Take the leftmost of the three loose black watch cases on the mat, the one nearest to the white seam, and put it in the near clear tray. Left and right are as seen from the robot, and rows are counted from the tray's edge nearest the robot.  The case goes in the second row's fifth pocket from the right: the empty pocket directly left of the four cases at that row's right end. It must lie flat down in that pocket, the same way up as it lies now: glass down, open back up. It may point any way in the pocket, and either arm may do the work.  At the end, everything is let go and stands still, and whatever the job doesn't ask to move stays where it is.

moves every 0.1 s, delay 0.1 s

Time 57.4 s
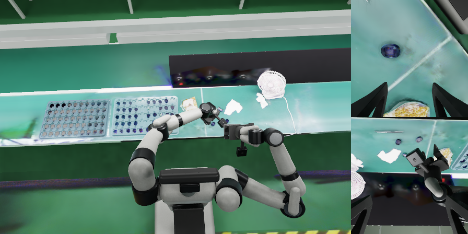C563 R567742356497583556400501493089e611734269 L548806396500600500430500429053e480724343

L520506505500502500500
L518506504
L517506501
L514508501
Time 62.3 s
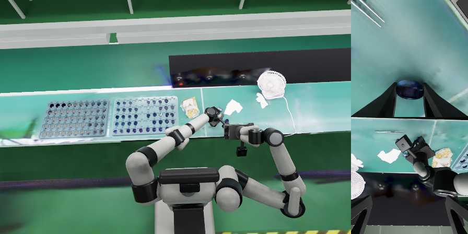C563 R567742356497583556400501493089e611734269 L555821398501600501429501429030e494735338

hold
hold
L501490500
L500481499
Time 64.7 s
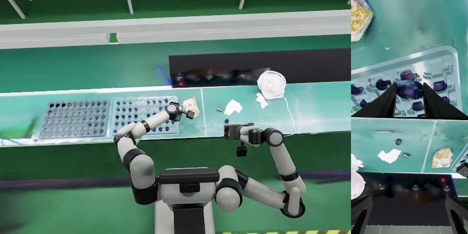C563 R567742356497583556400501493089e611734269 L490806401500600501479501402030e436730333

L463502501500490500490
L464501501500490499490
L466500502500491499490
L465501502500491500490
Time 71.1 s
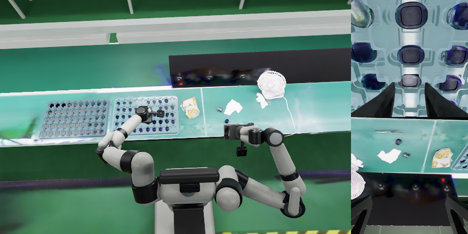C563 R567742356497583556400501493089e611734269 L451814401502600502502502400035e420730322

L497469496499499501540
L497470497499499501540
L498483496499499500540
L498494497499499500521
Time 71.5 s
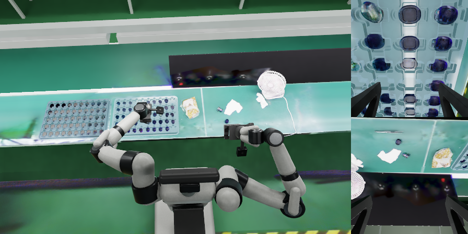C563 R567742356497583556400501493089e611734269 L450802401501600503502503400080e418724321

L498501496498499500509
L499502496
L500501496
L501501496
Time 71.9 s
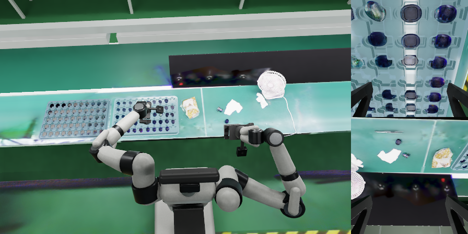C563 R567742356497583556400501493089e611734269 L450802401501600502503502400089e417723321

L500501497
hold
hold
hold
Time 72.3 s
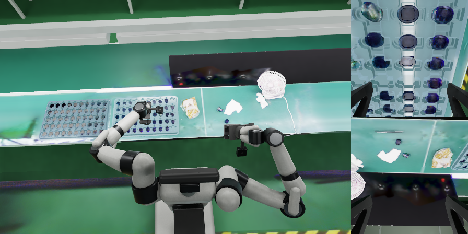C563 R567742356497583556400501493089e611734269 L450803400501600501503501400089e417723321

hold
hold
hold
hold
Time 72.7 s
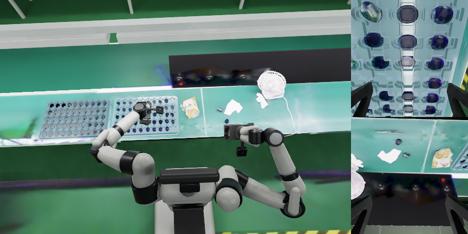C563 R567742356497583556400501493089e611734269 L450803400501600501503501400089e417723321

hold
hold
hold
hold
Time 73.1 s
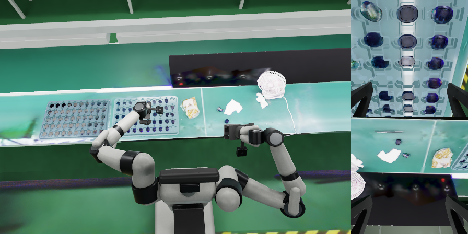C563 R567742356497583556400501493089e611734269 L450803400501600501503501400089e417723321

hold
hold
hold
hold
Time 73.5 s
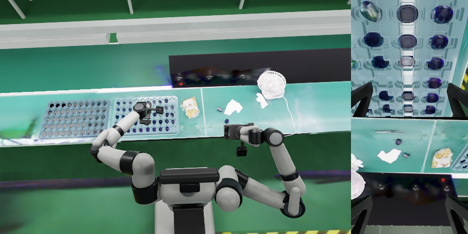C563 R567742356497583556400501493089e611734269 L450803400501600501503501400089e417723321

done
